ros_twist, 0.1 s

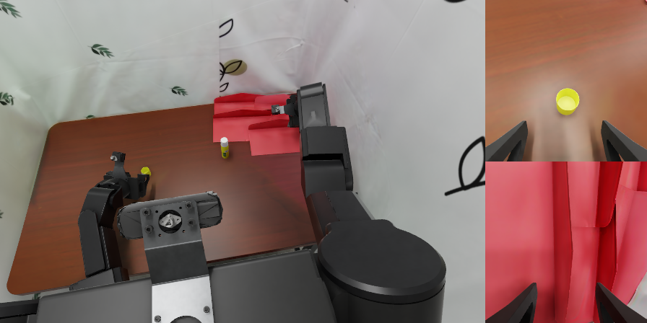R 606 -330 69, 42 20 -89, 91 -7 42, 51. L 471 198 51, 72 -29 -63, -32 -94 6, 65. Camera -17 -46 818, 53 -10 -84, -18 -98 0

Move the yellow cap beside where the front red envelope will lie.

right_twist: {linear: {x: 0.000, y: 0.000, z: 0.000}, angular: {x: 0.00, y: 0.00, z: 0.00}}
right_gripper: {position: 0.052}
left_twist: {linear: {x: 0.067, y: -0.037, z: -0.077}, angular: {x: 0.14, y: -0.16, z: -0.13}}
left_gripper: {position: 0.066}
